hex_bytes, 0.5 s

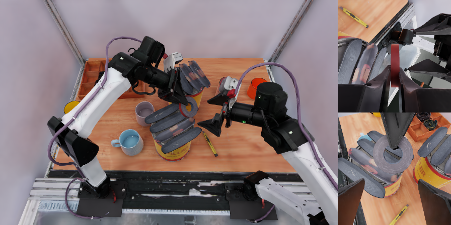R 113 543 320, -87 27 41, 41 -5 91, 85. L 44 541 360, 82 56 -6, 52 -80 -30, 12. Camera 854, -1 86 51, 100 2 0

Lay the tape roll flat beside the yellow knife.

8648039AB7D68067C80047F48067FF800800800FFF
